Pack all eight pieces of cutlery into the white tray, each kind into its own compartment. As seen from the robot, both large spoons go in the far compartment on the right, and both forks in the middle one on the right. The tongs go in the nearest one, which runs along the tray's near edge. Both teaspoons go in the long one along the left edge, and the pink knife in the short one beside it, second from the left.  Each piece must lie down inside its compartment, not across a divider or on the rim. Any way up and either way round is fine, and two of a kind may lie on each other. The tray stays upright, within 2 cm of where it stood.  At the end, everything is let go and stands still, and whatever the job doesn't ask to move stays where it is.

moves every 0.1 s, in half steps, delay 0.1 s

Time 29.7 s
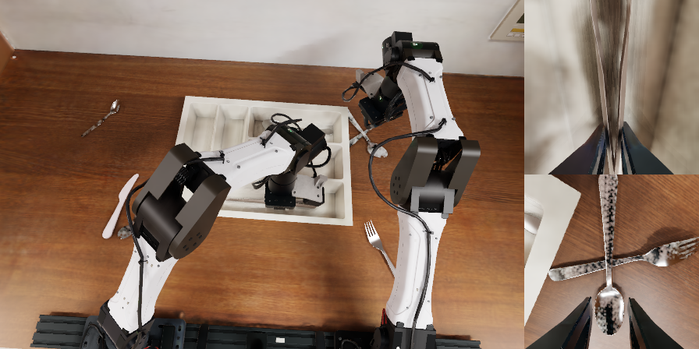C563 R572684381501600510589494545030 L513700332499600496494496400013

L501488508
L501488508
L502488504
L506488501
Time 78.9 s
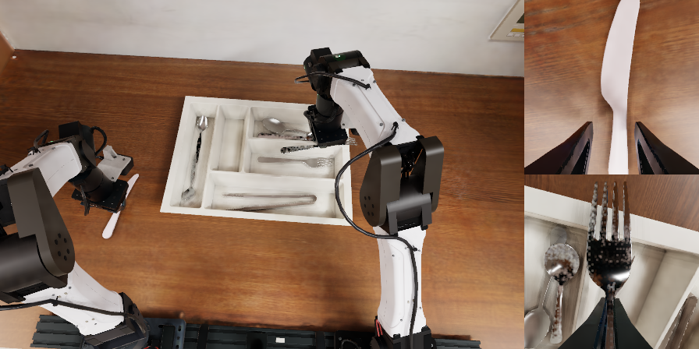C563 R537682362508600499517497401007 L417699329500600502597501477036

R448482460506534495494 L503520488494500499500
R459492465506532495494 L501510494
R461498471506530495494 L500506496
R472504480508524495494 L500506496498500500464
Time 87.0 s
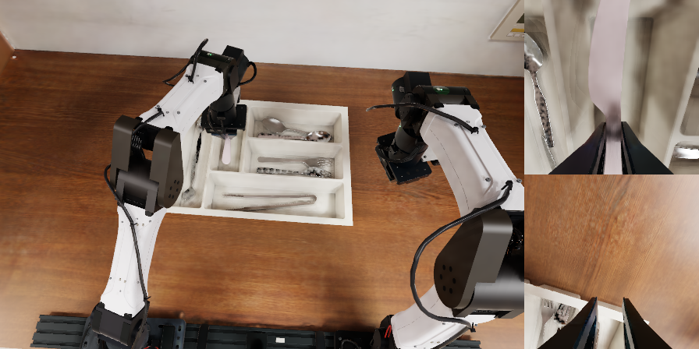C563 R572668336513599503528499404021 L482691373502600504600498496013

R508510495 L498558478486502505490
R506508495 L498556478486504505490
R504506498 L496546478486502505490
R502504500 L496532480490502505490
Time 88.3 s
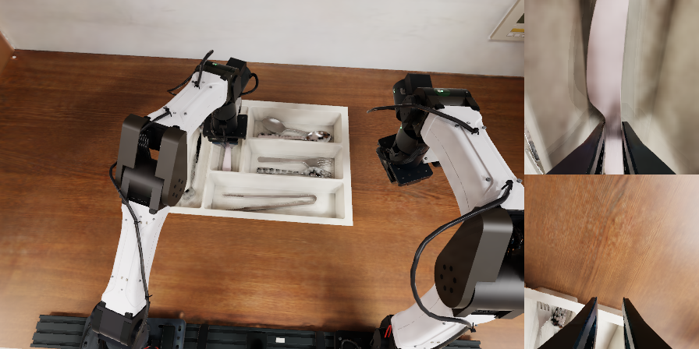C563 R572669336513599502528498404021 L481699370500600498600500495020

L503484506
L502484504
L502484504
L503484506
L502484504
L503460506
L503434506
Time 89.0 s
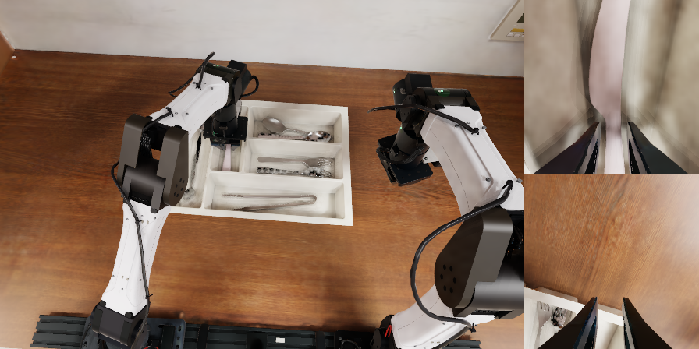C563 R572669336513599502528498404021 L481700370499600497600500495024

L497404508508500497500
L498378526518500494500
L478372524524498494500
L460368524529498491500
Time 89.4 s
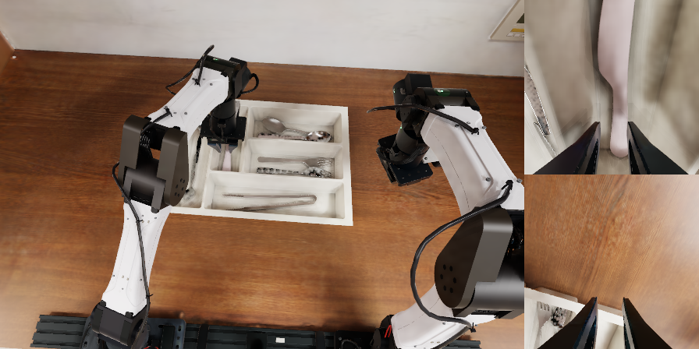C563 R572669336513599502528498404021 L480695366497599490600503495024

L441374513529498491500
L422382509528496494500
L416400507526496496500
L418414501524498496500
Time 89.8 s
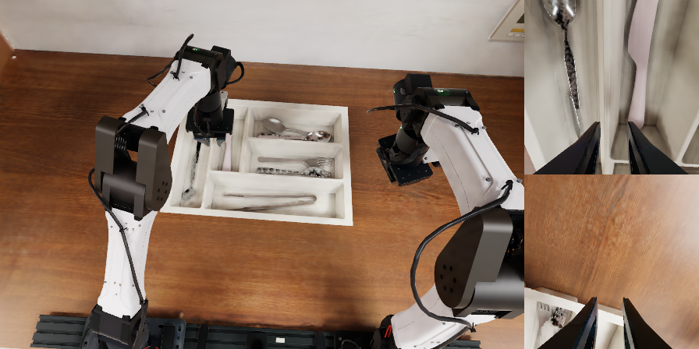C563 R572669336513599502528498404021 L472685364499600495600501497024

L424422501524500498500
L426422500526500498500
L430422502526502498500
L430422502524502498500
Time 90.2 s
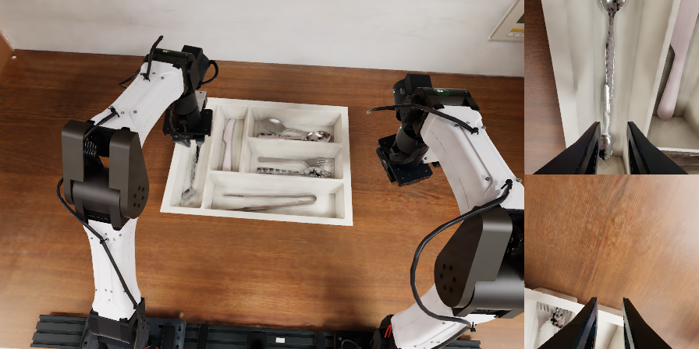C563 R572669336513599502528498404021 L462682361500600498600500499024

L434424504524500500500
L438428503524500500500
L444428503524502500500
L446430505522502500500
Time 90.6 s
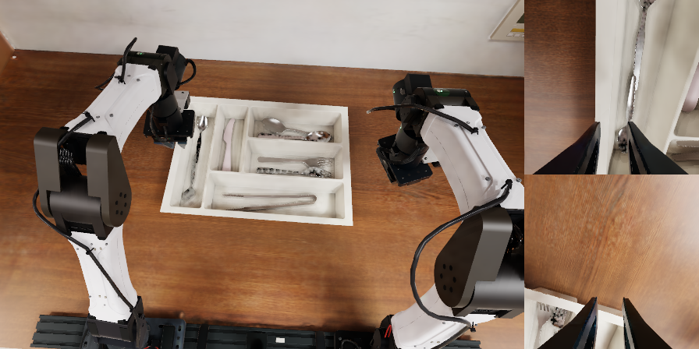C563 R572669336513599502528498404021 L453680359500600500600500500024

L461432509522502500500
L465436509522500500500
L466436507522500500500
L464436507520500500500
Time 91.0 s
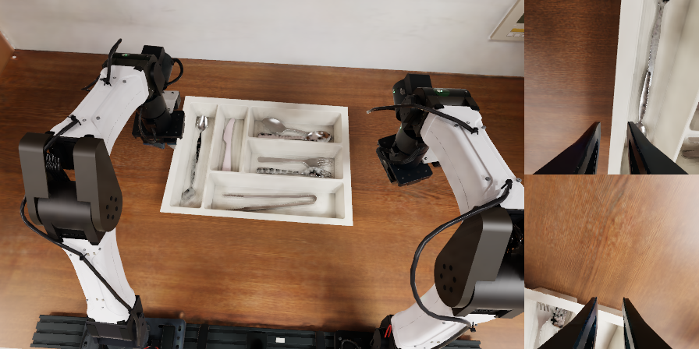C563 R572669336513599502528498404021 L449679358500600502600500500024

L467436511522500500500
L469436511522500500500
L471438509520500500500
L469436509522500500500
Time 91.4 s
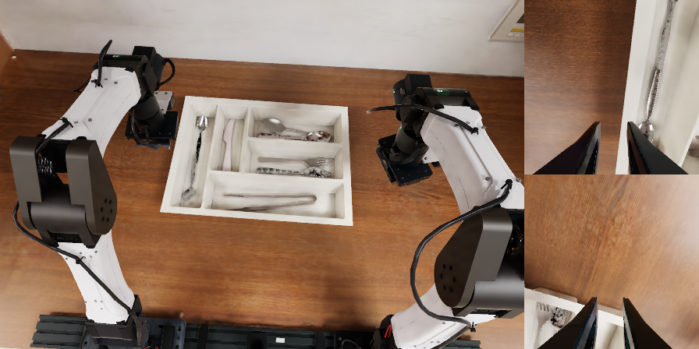C563 R572669336513599502528498404021 L445678358500600503600500500024

L468436507522500498500
L475438508520500498500
L481440512520500500500
L485442513520500500500
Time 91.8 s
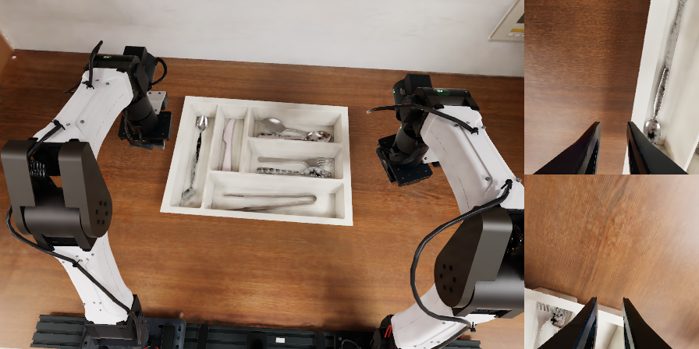C563 R572669336513599502528498404021 L443677357500600504600500500024

L487442513520500500500
L487442513520500500500
L487442513520500500500
L489448511518500500500
L491462509512500499500
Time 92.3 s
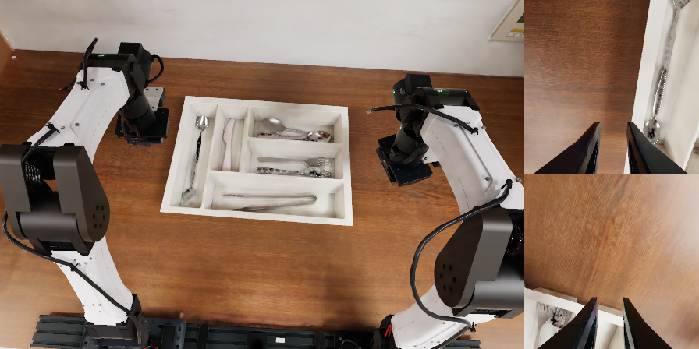C563 R572669336513599502528498404021 L442674358500600508600500500024

L496480504
L498492504
L500494504
L500494504
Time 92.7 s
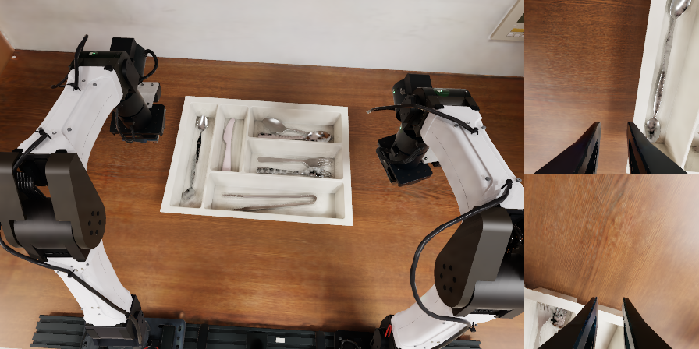C563 R572669336513599502528498404021 L441671358500599511600500500024

L502494504
L502494504
L502494504
L502496504
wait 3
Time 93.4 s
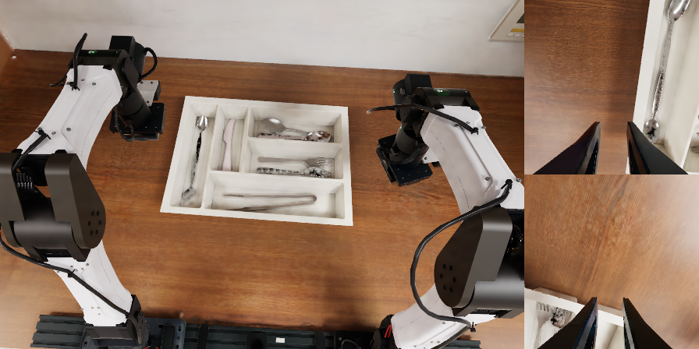C563 R572669336513599502528498404021 L441670359500599512600500500024

hold
hold
hold
hold
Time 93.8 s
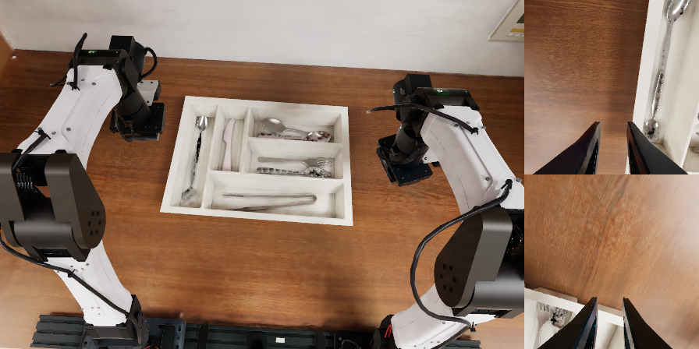C563 R572669336513599502528498404021 L441670359500599512600500500024

hold
hold
hold
hold
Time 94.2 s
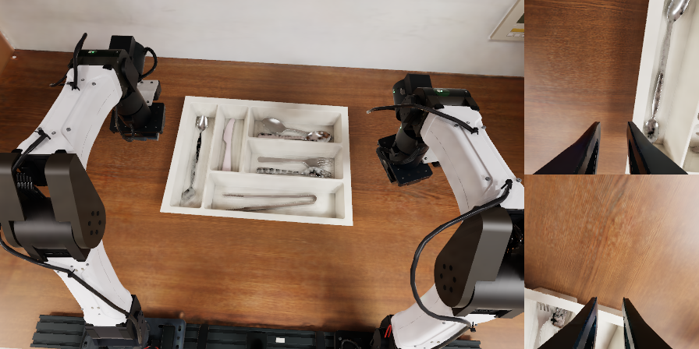C563 R572669336513599502528498404021 L441670359500599512600500500024

hold
hold
hold
hold
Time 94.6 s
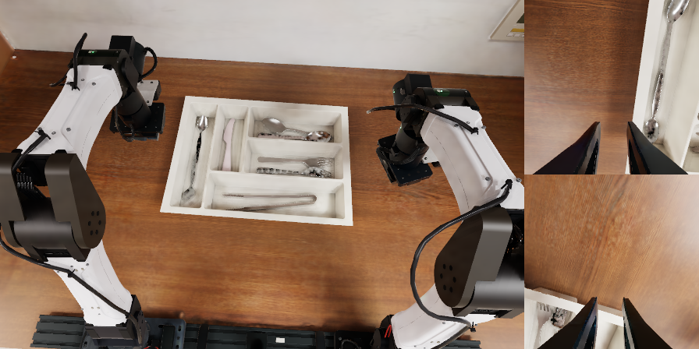C563 R572669336513599502528498404021 L441670359500599512600500500024

done
